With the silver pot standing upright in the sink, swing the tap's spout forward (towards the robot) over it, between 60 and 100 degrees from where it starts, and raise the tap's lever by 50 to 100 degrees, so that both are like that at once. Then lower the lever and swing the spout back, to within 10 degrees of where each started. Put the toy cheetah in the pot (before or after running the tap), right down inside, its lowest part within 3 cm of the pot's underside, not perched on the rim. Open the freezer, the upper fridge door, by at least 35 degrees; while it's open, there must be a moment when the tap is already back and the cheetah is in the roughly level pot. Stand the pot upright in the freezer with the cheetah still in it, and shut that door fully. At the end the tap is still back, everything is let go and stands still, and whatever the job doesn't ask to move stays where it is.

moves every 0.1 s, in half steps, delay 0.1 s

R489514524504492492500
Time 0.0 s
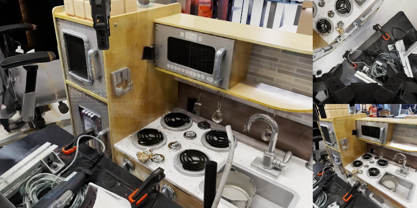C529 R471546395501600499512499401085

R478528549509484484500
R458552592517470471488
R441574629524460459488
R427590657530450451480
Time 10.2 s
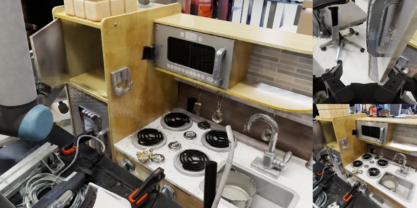C529 R399605453499564577600501501085

R446518498500484498500
R452516502500486498500
R468512503500490498500
R480508503500494498500
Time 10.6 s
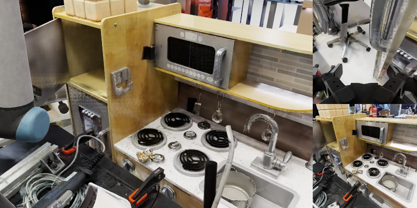C529 R392607452493564576600501509085

R513502487494502498500
R541496470488508499500
R566490455482514497500
R586486444478518497500
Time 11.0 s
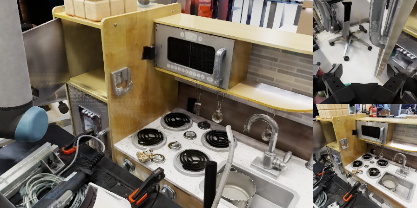C529 R390608451492565575599501510085

R608482449476520497500
R624480457476522499500
R655476467476526499500
R681472474476530501500
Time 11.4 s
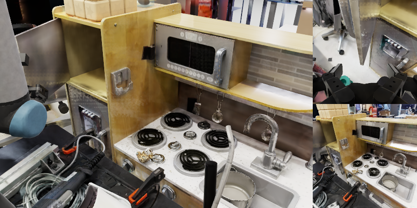C529 R402606445498573568600501502085

R703468479476532501500
R717466481474534501500
R725470481474536503500
R729476478472538503500
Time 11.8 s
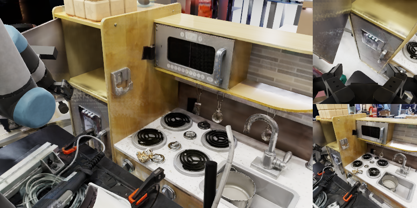C529 R424602443505580560599501490085

R729498472470542505500
R729520468468546507500
R719552461466550509500
R710580455466554511500
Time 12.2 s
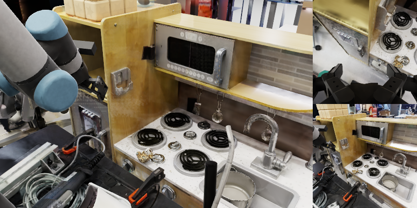C529 R450602440512586549596502473085

R692612458465554513500
R679638462463554516500
R649662482461550518489
R624682499459544520489
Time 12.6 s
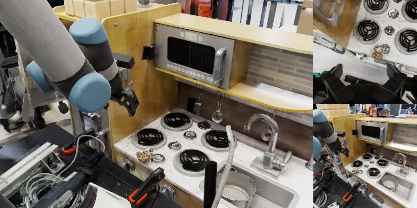C529 R473613436515593533588502453085

R593672512463536520485
R569660519467528519485
R545616516477520513491
R528576511484512509500
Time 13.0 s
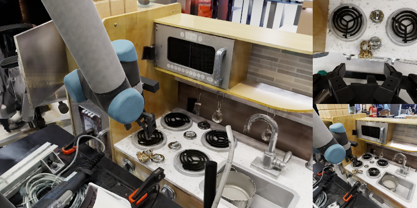C529 R485633437511598516579501439073

R516544505492506504500
R512524501496504500500
R508512500
R508508498
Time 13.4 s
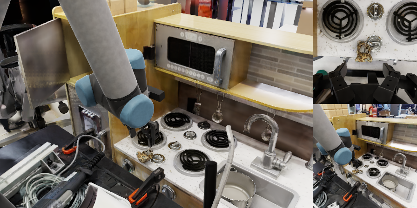C529 R487640438508599512577501436070

R508504498
R506502498
R504500498
hold
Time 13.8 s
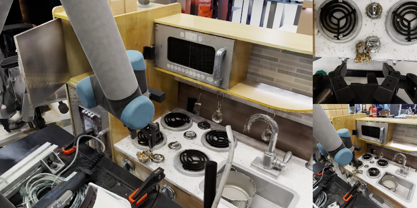C529 R487641438509599511577500436070

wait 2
R500528508492500506500
R501558518487500513500
R501582522487500513500
R499598522487498513500
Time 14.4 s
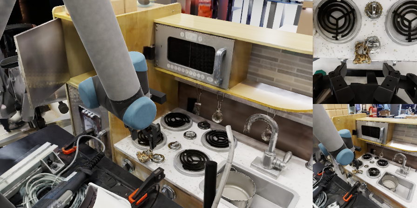C529 R488643439508599509577500436070

R499602516490498508500
R499604512494498504500
R498578508496500502467
R498554506498500502467
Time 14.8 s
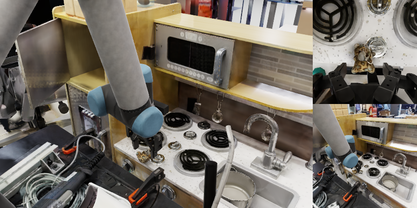C529 R489654441504600505577500436070

R496530504500500500467
R496514502
R496508502500500500477
R496504502500500500492
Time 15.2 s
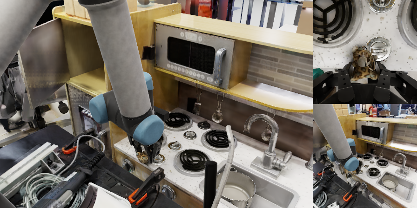C529 R489660441504600504577500436045

R496502502
hold
R496470502
R498438500
R510402498500502500500
R524374493502504500500
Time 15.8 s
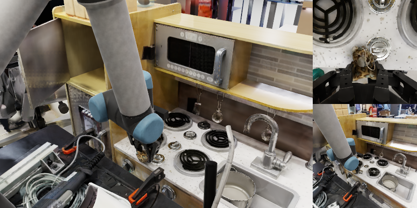C529 R489658441504600504577500436037

R571382477506504498500
R614400461508506496500
R656424445510506492500
R687442436512506490500
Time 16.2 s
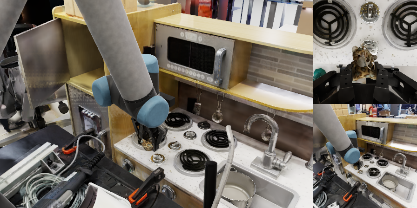C529 R495645439504600506576500435037

R703458427512504490500
R713470421510504492500
R707486417506504494500
R700500412504504496500
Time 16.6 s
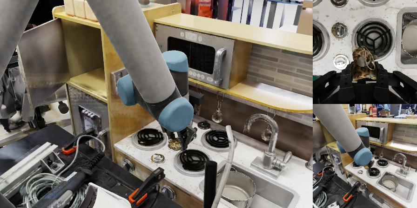C529 R519640432509599510574500433037

R688518406500504500500
R678534402496504504500
R654538409494504506500
R633540418494504506500
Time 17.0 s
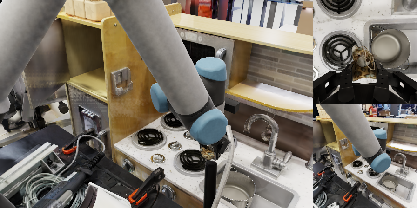C529 R539641423510599510573500432037

R594530440496502506500
R560520459
R533510477
R515504485
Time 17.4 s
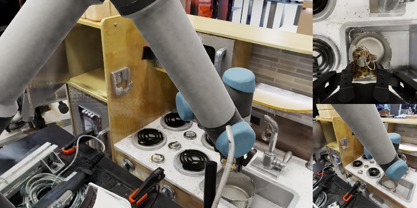C529 R554645414508599508572500431037

R508502492
R504500496
hold
hold
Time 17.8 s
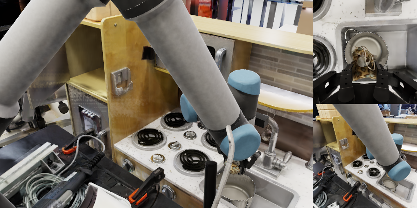C529 R556646412507599508572501431037

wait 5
R506530506496500502500
R514560509494500504500
R518590511492500504500
R523610513492500506500
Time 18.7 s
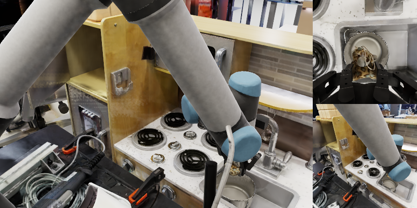C529 R557648413506600507572501431037

R518616509494500504500
R514616507
R510610504
R506606502
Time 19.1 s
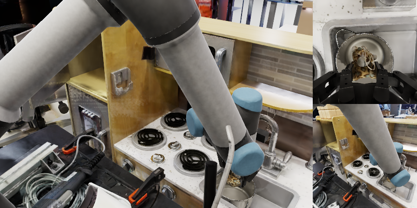C529 R559662414504600505572500431037

R504580502
R502554502
R502532502498500500510
R502516502500500500510
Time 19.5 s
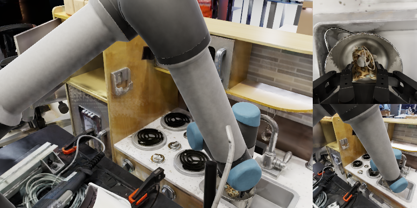C529 R559672414504600504572500431037

R502508502500500500510
R502504500500500500510
R502484500500500500509
R504464498500500500505
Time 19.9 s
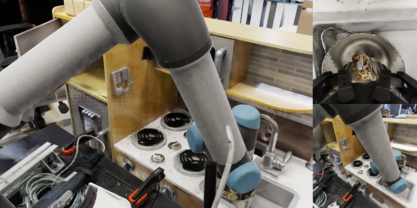C529 R560673414504600504572500431047

R502436498502502498509
R502412498504504496509
R500382504510508490509
R500358508513512485507
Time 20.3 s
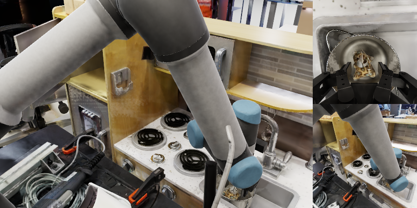C529 R560668414504600505572500431053

R497342528527518469493
R494332546536524456492
R491330564546530442478
R489330579553534434477
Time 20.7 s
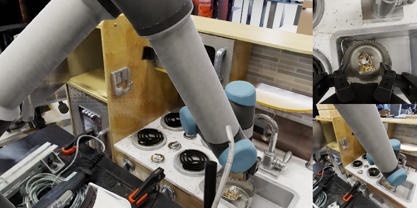C529 R560651417516598513567499426055

R500346592555534428480
R512360600557532424485
R528390599551528428492
R540418596545524434500
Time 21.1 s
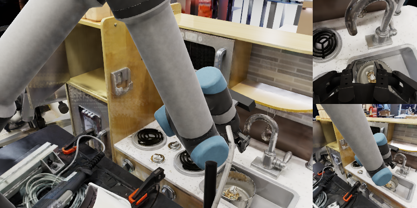C529 R560634428546584528555498417035

R531448571534516453500
R522468547523510469500
R511482526513506483500
R504490512506504492500
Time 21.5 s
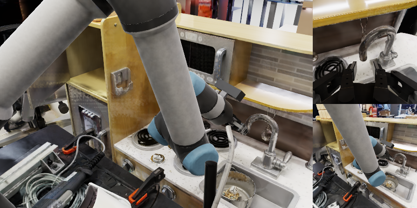C529 R564626437565567536548500412032

R502494504
hold
hold
hold
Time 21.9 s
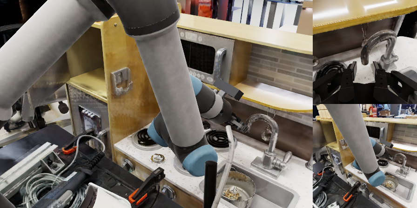C529 R565625438568564536547500412032

hold
hold
hold
hold
hold
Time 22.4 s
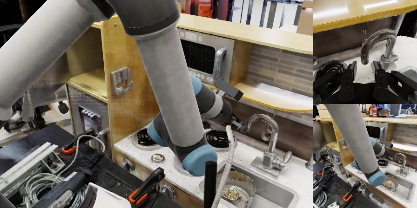C529 R565626438568564536547500412032

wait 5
R516514509
R533530519
R541542524
R547550528
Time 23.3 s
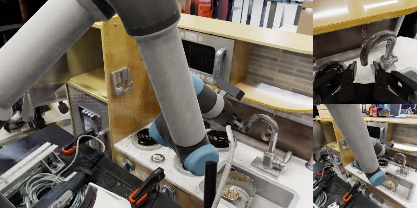C529 R567626439568564536547500412032

R545552528
R543552528
R531540523
R519530517
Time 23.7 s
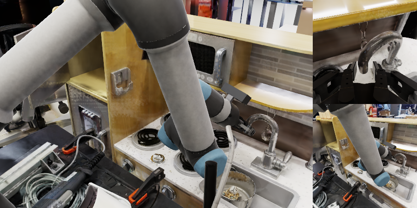C529 R573631442568564536547500412032

R506520496498498502500
R499516478498498504500
R488512452496486508500
R483510433493476512500
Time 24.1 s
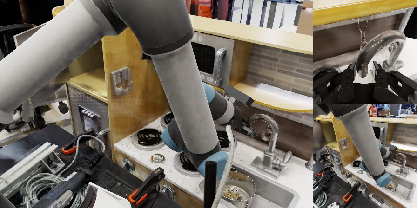C529 R574633442568564536547500412032

R485504425491452512500
R489502420489432512500
R497498422489414512500
R505496424490404510500
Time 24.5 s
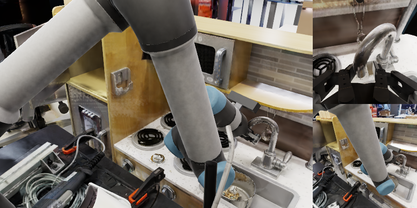C529 R573634434557569544562499422032

R513496429492402508500
R519494433494404506500
R526492441496414504500
R528492449498422502500
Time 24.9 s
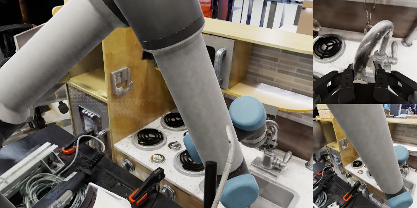C529 R574634425532574559588500452032

R522492463500444500500
R517494475502464500500
R503508466504480498500
R490522450506490498500
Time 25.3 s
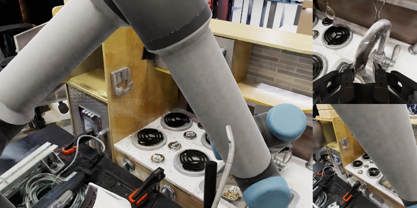C529 R576634420515575565597500477032

R493536434508490498500
R497548424512486497500
R542554440518470503500
R584556458522456507500
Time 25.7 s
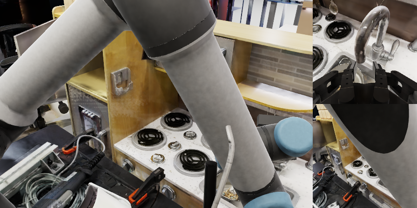C529 R576637413513572568598500482032

R612550497523468531500
R625542529522484553500
R616534555515510573500
R603526572508528586500
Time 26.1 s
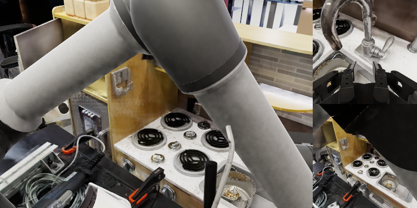C529 R588642411497566575599511495032

R590522582502540594500
R582520589498546598500
R572520587496544592500
R563520581496542584500
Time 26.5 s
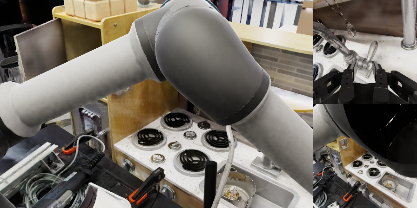C529 R601644419484561578587546482032

R543516562497530562500
R524514543498518542500
R509512528499510524500
R501512516499504512500
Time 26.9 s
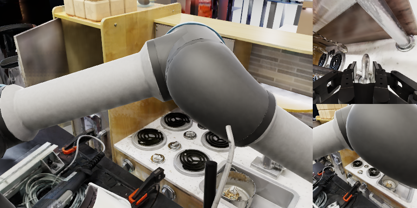C529 R607645426479556580567568470032

R498512510498502506500
R496510508
R496510506
R496508504
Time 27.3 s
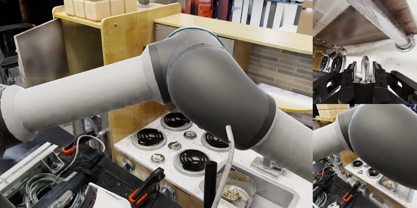C529 R608645427478556580565570469032

R496506502
hold
hold
hold
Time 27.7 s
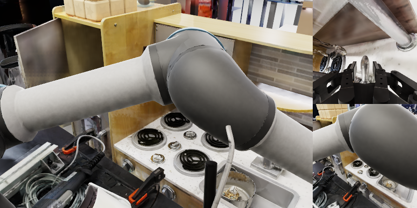C529 R607647428478556580564570469032

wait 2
R502496498
R502496498
R502496500
R502496500
R500502510
R497510520
R493516530
R490524538
R488530543
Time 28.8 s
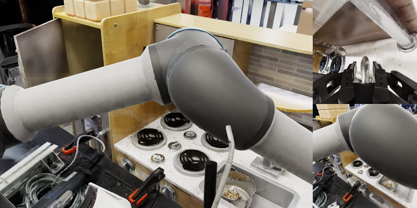C529 R607647430478556580565570469032

R486534545
R488528537
R491522526
R491506514506488492500
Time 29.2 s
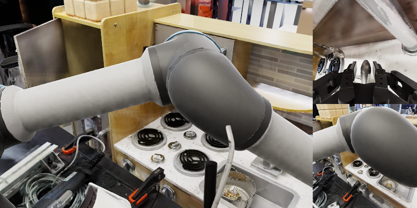C529 R606650434478556580565570469032

R490492504511476482500
R488480499517466471500
R486474493518460463500
R484472489518458457500
